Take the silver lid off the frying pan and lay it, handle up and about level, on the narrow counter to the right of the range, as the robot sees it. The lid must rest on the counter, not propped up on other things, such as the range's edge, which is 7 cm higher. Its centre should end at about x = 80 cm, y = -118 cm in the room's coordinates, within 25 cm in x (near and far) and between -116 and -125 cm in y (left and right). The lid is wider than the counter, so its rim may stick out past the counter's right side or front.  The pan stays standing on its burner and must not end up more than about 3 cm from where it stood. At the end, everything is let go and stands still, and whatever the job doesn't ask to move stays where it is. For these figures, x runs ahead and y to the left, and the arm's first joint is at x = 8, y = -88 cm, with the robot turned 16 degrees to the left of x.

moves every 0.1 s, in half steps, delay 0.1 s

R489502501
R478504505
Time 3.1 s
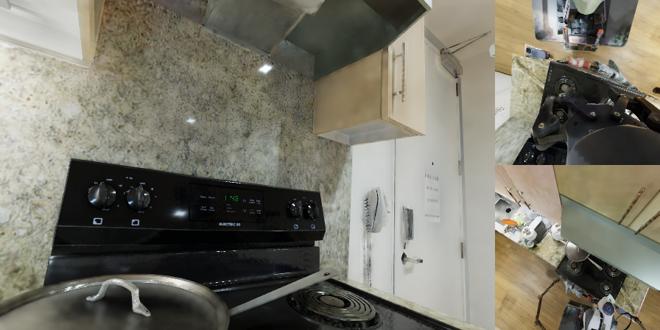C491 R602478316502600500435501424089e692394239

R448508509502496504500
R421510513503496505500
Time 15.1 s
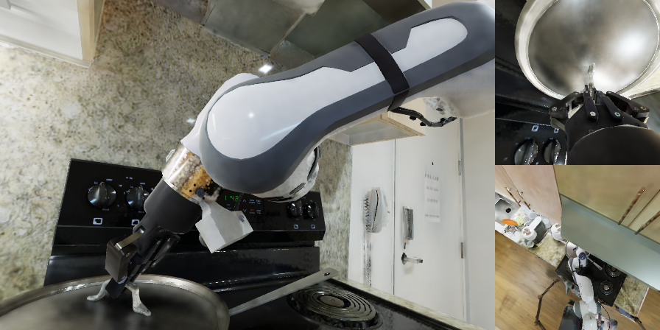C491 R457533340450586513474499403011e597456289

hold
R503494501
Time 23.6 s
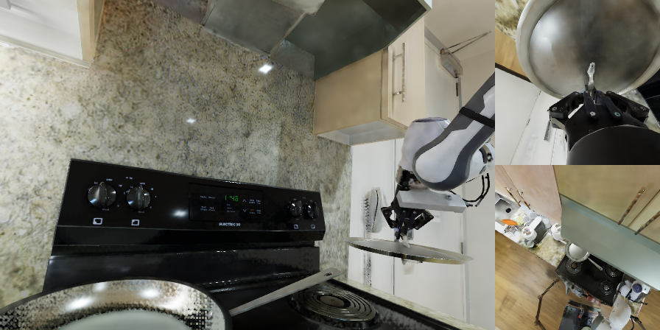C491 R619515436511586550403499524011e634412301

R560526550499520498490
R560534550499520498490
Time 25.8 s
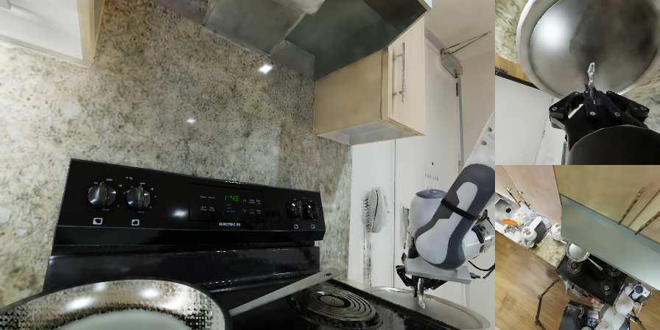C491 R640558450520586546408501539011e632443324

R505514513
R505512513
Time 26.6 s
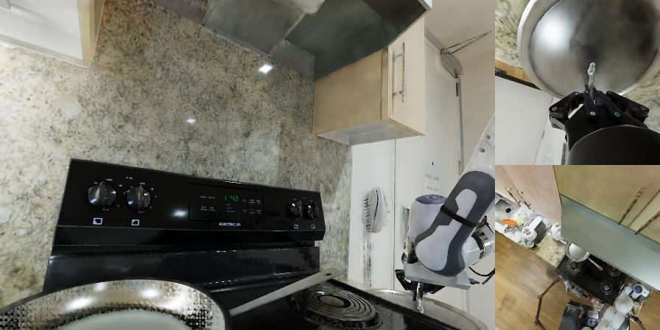C491 R640560451520586547408500539011e632445325

R505508506
R505508506
R505508506
R505510504
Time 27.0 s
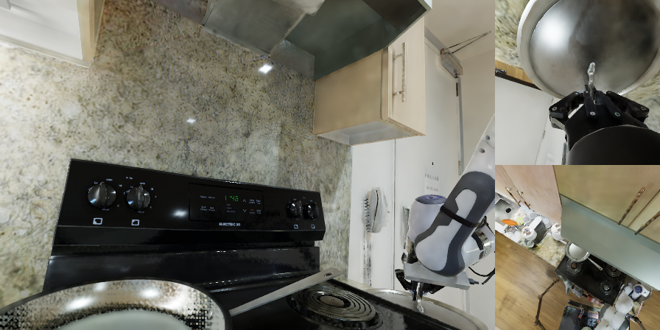C491 R640560451520586547408500539011e633445325

R503510501
R502510499
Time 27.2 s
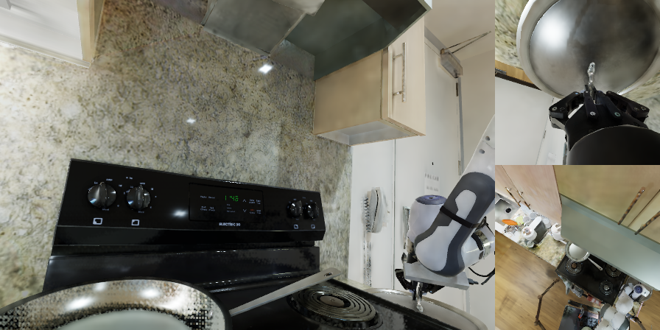C491 R641560452520586548408499540011e633446325

R500510496
R502510495
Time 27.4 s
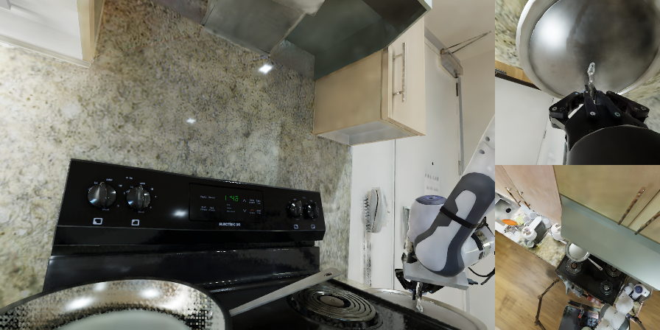C491 R641560452520586548408499540011e633446325

R502510495497500499521
R502510495497500499521
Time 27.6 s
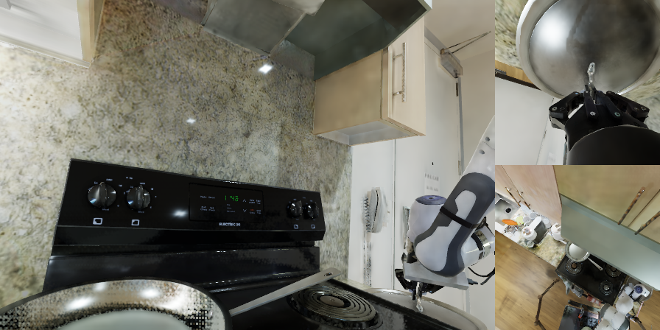C491 R641560452520586548408499540011e633446325

R502510495497500499520
R501502497499500498511
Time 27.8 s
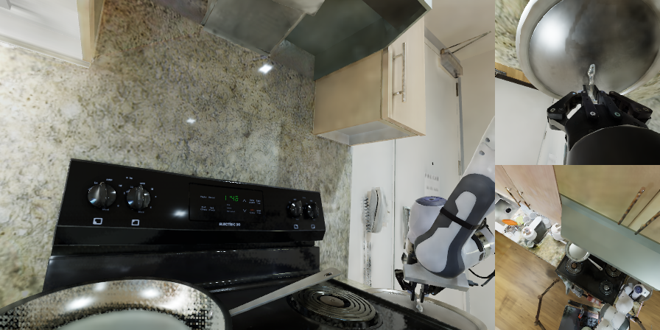C491 R641562452520586547409499541025e633446325

R498492501
R499486503
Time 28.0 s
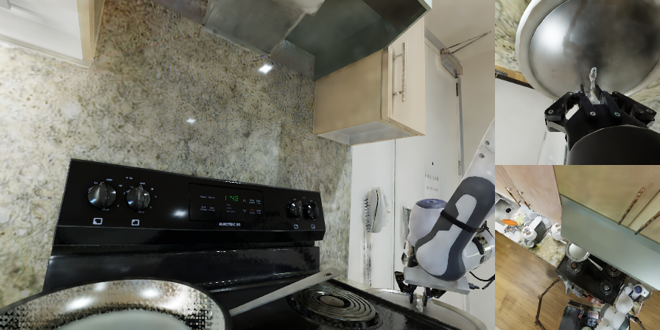C491 R641563451520586547409499541031e633447326

R500488500
R504490498
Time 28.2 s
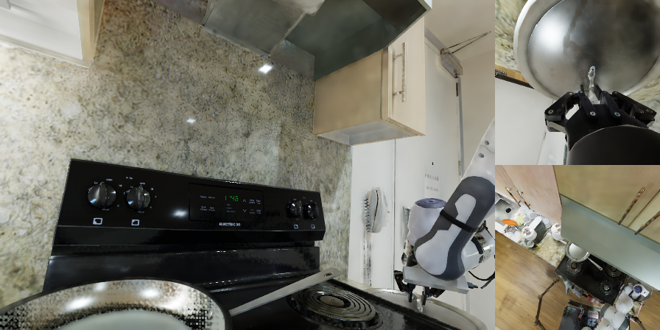C491 R640562452520586547409499541031e633447326

R504492495
R504492495
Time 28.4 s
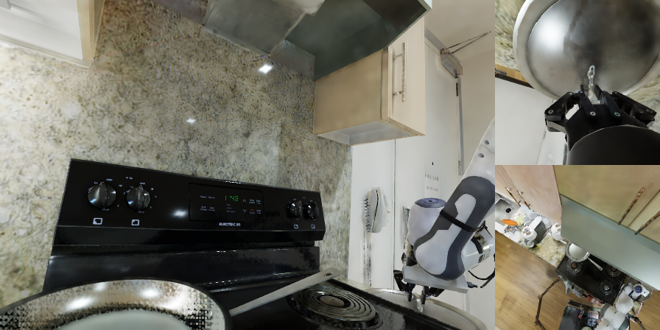C491 R641562452520586547409499540031e633447326

R502494495
R499496494
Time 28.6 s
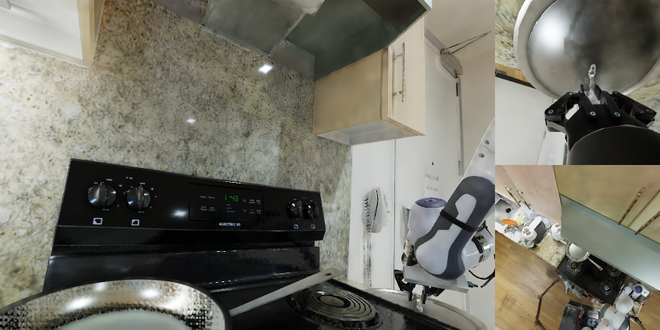C491 R641562452520586548409499540031e633447326

R498486492497500499518
R497474490497500499518
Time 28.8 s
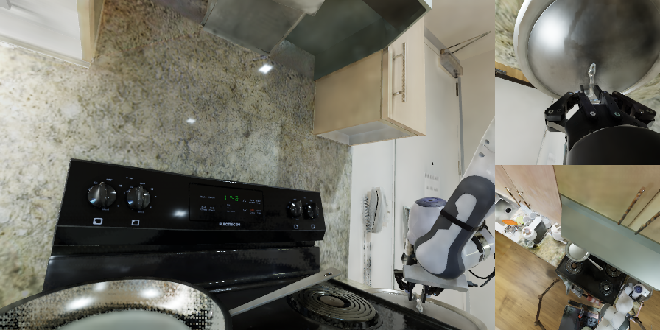C491 R641561453520585548408499540034e633447326

R495454482497500499526
R493438474497500499516
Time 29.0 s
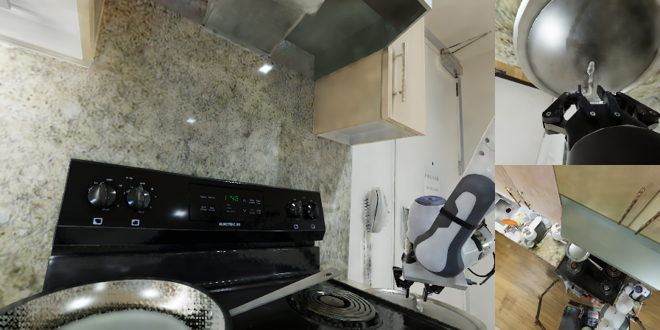C491 R640560453520585548408499540047e633446325

R486416460496502500517
R479400446495502498509
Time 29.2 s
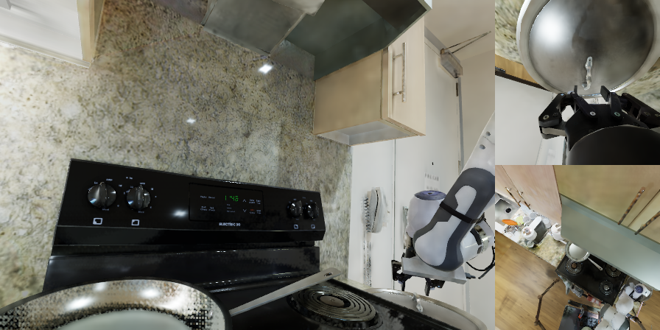C491 R640555453520585549408499540060e633443324

R473400438493502499518
R469408431494502501510
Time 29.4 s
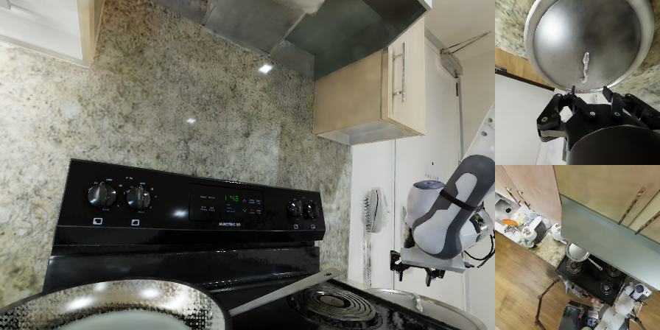C491 R638547452521584549408499540070e631438321

R474436437494502501519
R485458445494502501510
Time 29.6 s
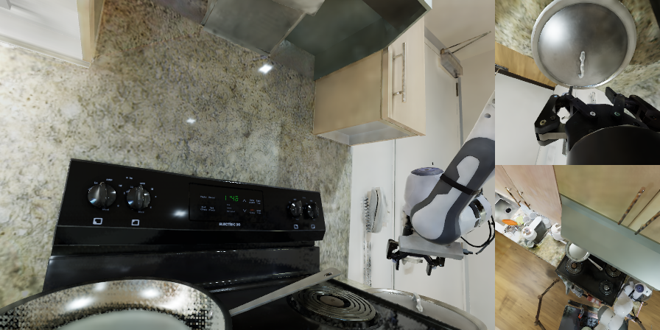C491 R635540449521585549408499540079e630432317

R497482459494502501509
R503496471
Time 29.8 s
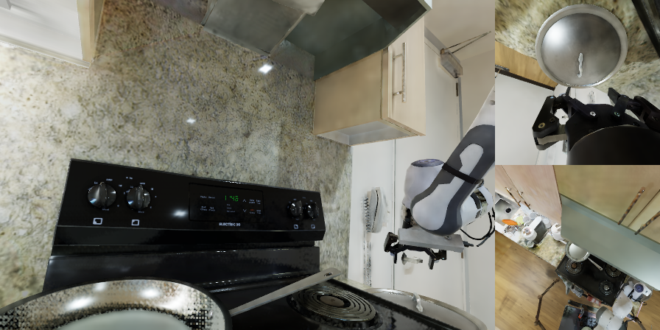C491 R633536446520585549408499540089e630428314

R505502479
R503504485
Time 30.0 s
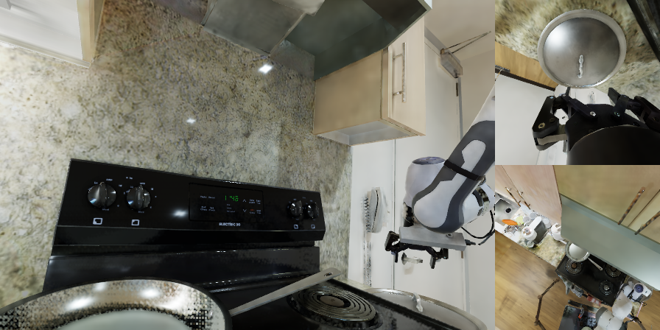C491 R633536444520585548408499540089e630427313

R503502487
R500500491
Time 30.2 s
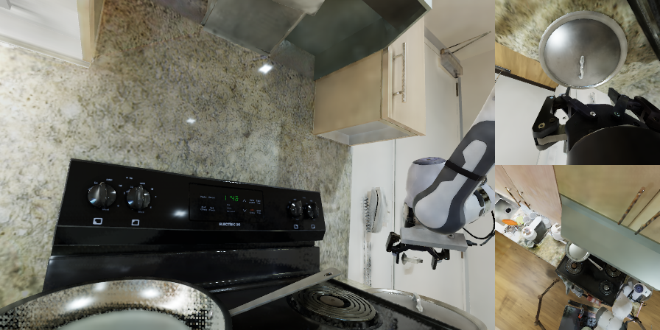C491 R634536444520586548409499541089e630427313

R499498494
R500496496
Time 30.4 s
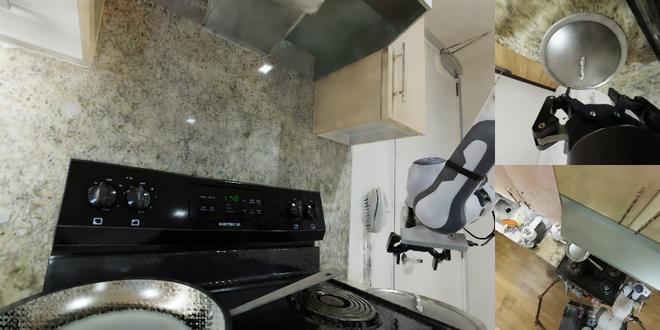C491 R634536443521586547409500541089e630426312

hold
hold
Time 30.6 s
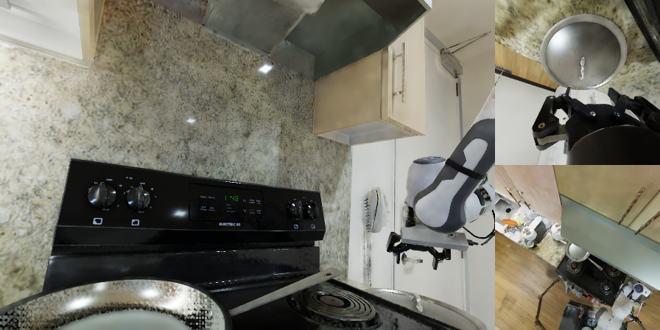C491 R634536443521586547409500541089e630426312

hold
hold
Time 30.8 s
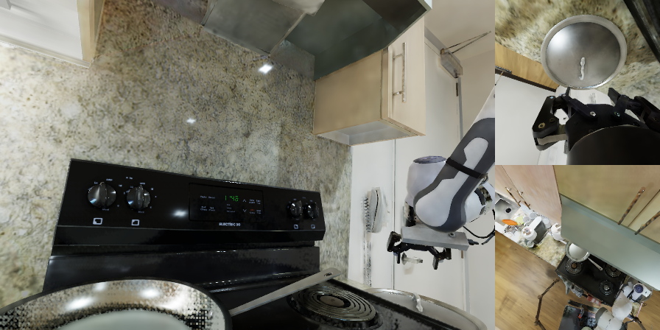C491 R634536442521586547409500541089e630426312

hold
hold
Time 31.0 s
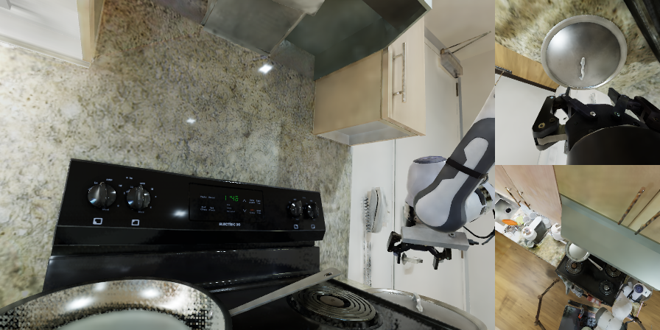C491 R634536442521586547409500541089e630426312

hold
hold
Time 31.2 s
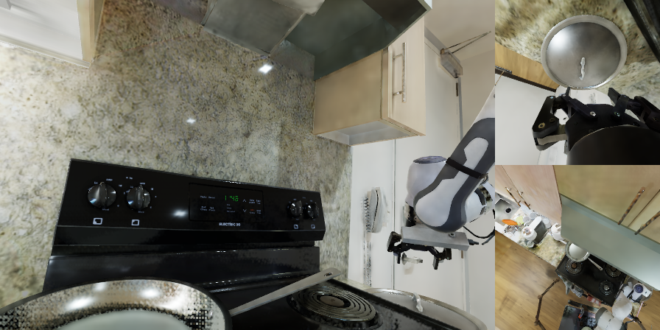C491 R634536442521586547409500541089e630426312

hold
hold
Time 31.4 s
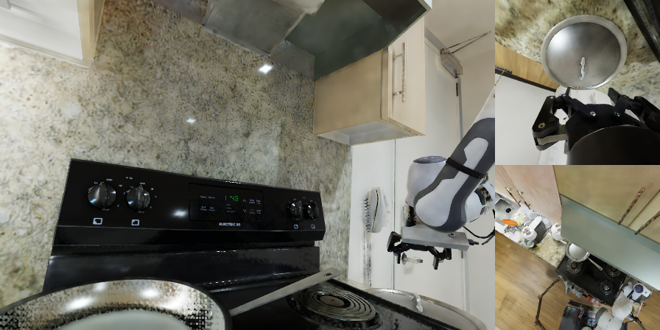C491 R634536442521586547409500541089e630426312

hold
hold
